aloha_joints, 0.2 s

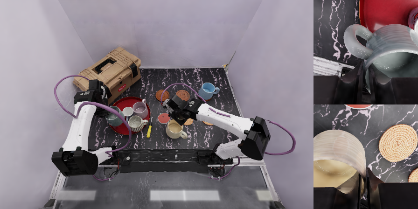R joints 52 83 65 -52 6 1, 192 -92 114, 29 19 -94, 75 -66 9, 7. L joints 4 69 69 -72 -9 -10, 210 338 174, 29 18 -94, 27 -96 -10, 6. Camera -126 23 852, 51 2 -86, 0 -100 -3
[0.063, 1.207, 1.197, -1.251, -0.162, -0.170, 0.07, 0.899, 1.456, 1.128, -0.910, 0.096, 0.016, 0.07]

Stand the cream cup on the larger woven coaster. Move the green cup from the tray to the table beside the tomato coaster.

[-0.061, 1.207, 1.223, -1.286, -0.179, -0.204, 0.00, 0.789, 1.414, 1.088, -0.904, 0.035, -0.172, 0.00]
